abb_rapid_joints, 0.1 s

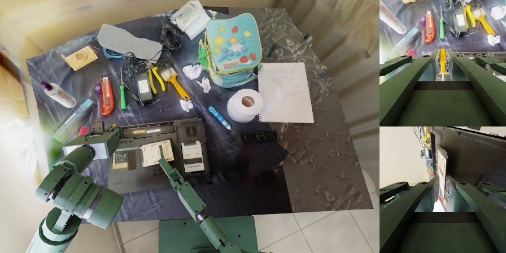R joints 128 -114 -2 47 -33 -41 7, 496 199 69, 75 54 -38, -39 -10 -91, 14. L joints -124 -86 124 -103 -4 106 -39, 606 353 160, 50 5 -87, 8 -100 -1, 11. Camera 424 139 785, 28 -5 -96, -4 -100 4
T_ROB_R: MoveAbsJ [128.2,-114.0,-2.1,47.2,-32.8,-41.3,7.2], vmax, fine, tool0;
T_ROB_R: g_MoveTo 14.1;
T_ROB_L: MoveAbsJ [-124.2,-86.0,124.4,-103.1,-3.9,106.0,-39.2], vmax, fine, tool0;
T_ROB_L: g_MoveTo 11.1;

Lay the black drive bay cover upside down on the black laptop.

T_ROB_R: MoveAbsJ [127.1,-112.9,-2.3,49.7,-33.2,-42.9,6.5], vmax, fine, tool0;
T_ROB_R: g_MoveTo 16.1;
T_ROB_L: g_MoveTo 5.3;
